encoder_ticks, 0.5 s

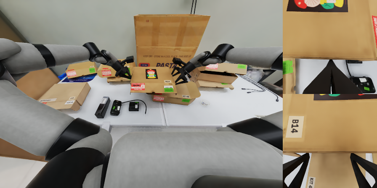R joints 37 132 62 -112 76 13 -64, 508 -157 170, 0 61 -79, 100 -3 -2, 89. L joints 38 136 64 -110 78 11 -63, 515 137 178, 0 -62 -79, -100 0 0, 0. Torso joints 638. Base. Camera 63 60 488, 70 0 -72, 0 -100 0
2470,3554,2757,778,2908,2195,1319,89,2479,3596,2778,798,2938,2179,1333,0,638,0,0,2048

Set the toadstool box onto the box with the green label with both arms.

2465,3552,2776,766,2926,2179,1313,90,2475,3606,2800,785,2958,2167,1328,0,638,0,-9,2048
